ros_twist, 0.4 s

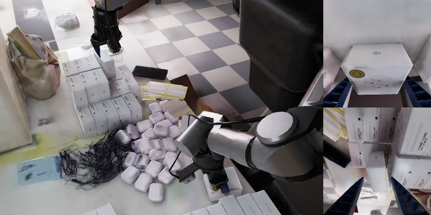R 466 -479 212, 4 -23 -97, 98 21 0, 57. L 217 151 38, -34 4 -94, -15 -99 1, 87. Camera 583 626 871, -23 -71 -67, -95 31 0

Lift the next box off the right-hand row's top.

right_twist: {linear: {x: 0.000, y: 0.000, z: 0.000}, angular: {x: 0.00, y: 0.00, z: 0.00}}
right_gripper: {position: 0.056}
left_twist: {linear: {x: -0.015, y: 0.000, z: -0.001}, angular: {x: 0.00, y: 0.00, z: 0.00}}
left_gripper: {position: 0.083}
